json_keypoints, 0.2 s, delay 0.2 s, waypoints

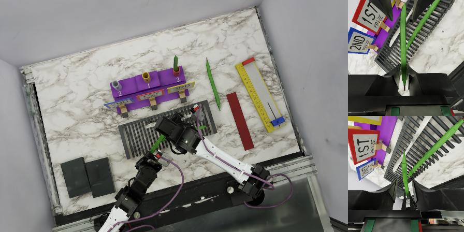R 307 -24 170, 34 2 -94, -80 -53 -30, 46. L 240 78 142, 63 -46 -62, -74 -60 -31, 16. Camera 236 -21 1342, 11 -3 -99, -27 -96 0
{"right": {"points": [266.5, -26.3, 283.0, 333.4, -6.7, 179.8, 280.7, -41.8, 160.3]}, "left": {"points": [164.1, 133.2, 217.1, 226.4, 67.1, 136.6, 253.2, 88.7, 147.7]}}

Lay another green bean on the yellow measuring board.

{"right": {"points": [276.4, -22.2, 249.4, 344.3, -2.2, 147.0, 291.8, -37.4, 126.8]}, "left": {"points": [164.2, 132.4, 219.4, 233.3, 70.2, 142.8, 248.0, 82.2, 149.0]}}
